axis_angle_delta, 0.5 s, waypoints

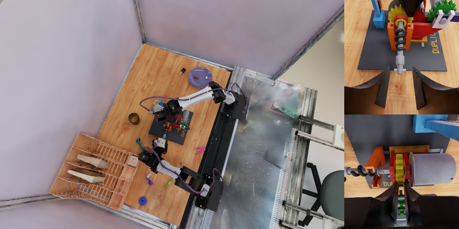R 334 -30 104, 21 -2 -98, 2 -100 3, 12. L 345 102 76, 3 -96 -29, -100 -4 3, 40. Camera 214 303 1349, 10 -28 -95, -94 -34 0

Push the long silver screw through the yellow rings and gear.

right position: 0.0 0.0 0.0; rotation: 0.17 -0.95 0.25 0.1; gripper: 0.0
left position: 0.1 0.0 0.0; rotation: -0.37 -0.89 -0.28 0.4; gripper: 0.0
